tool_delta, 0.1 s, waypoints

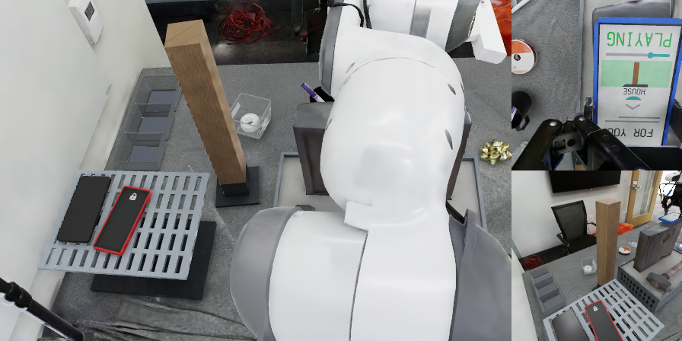R 180 687 596, -1 100 1, -10 1 -99, 72. Camera 1066, -13 81 57, 99 16 0

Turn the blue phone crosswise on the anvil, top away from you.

R501499498498501502485
